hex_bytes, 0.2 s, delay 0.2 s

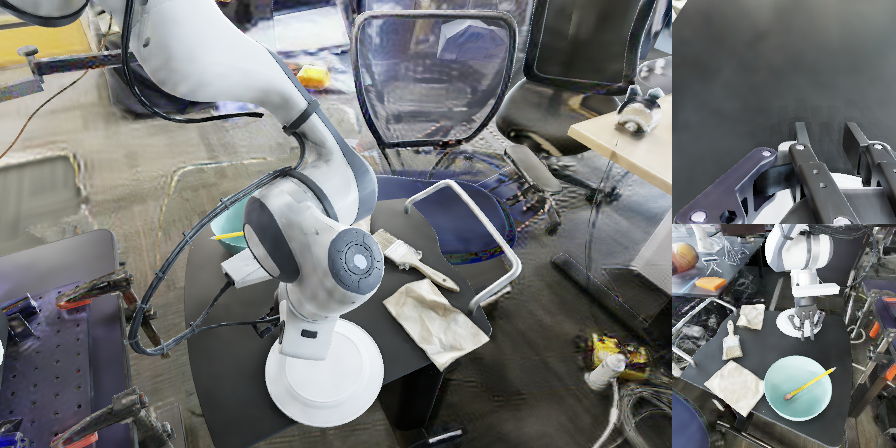R -99 631 439, -36 85 39, 74 0 68, 30. Camera 654, 0 68 73, 100 0 0

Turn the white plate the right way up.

7E680282E800800800A9C
